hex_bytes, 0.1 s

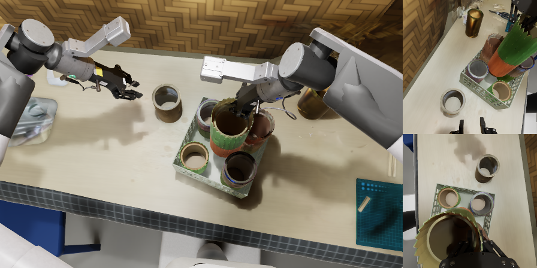R 81 663 260, -35 93 9, 23 -1 97, 10. L -174 698 323, 59 80 3, 25 -16 -95, 30. Camera 1010, 0 96 27, 100 0 0

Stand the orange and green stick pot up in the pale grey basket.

7F87FF815800800800FFF800800800800800800927
